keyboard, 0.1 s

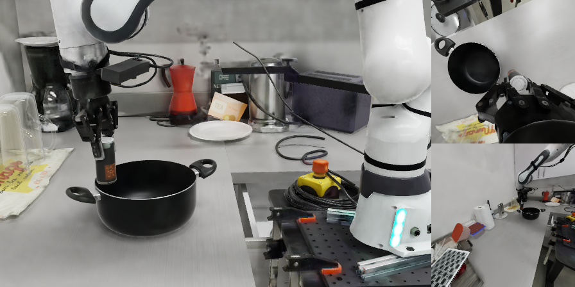R -226 346 972, 14 99 -5, -32 -1 -95, 41. Camera 577, 0 32 95, 100 0 0

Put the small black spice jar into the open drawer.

> d8 w8 q1 x40
